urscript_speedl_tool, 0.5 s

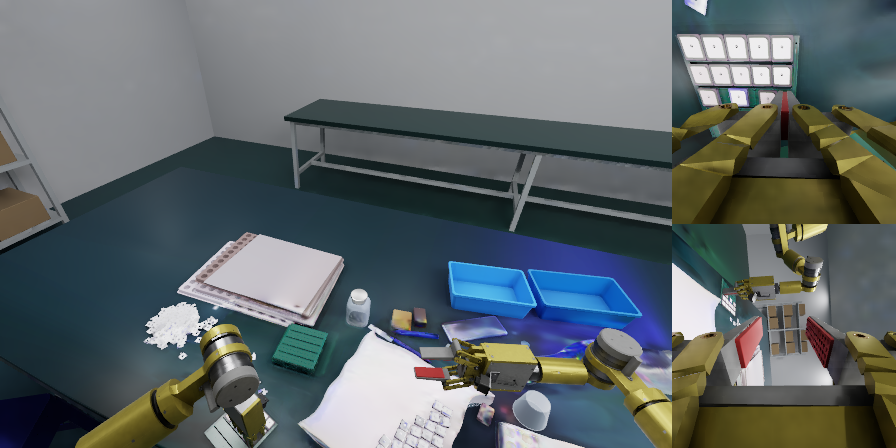R 172 575 374, -100 -6 2, 6 -100 6, 50. L -187 788 327, -1 100 1, 77 1 -64, 0. Base. Camera 809, 0 55 83, 100 0 0

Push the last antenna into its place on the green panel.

speedl(in_tool([0.000, 0.000, 0.000, 0.00, 0.00, 0.00]), a=5) # right
rq_move(100) # right
speedl(in_tool([0.000, -0.010, -0.001, 0.00, 0.00, 0.00]), a=5) # left
rq_move(255) # left
set_base([0.000, 0.000, 0.000])
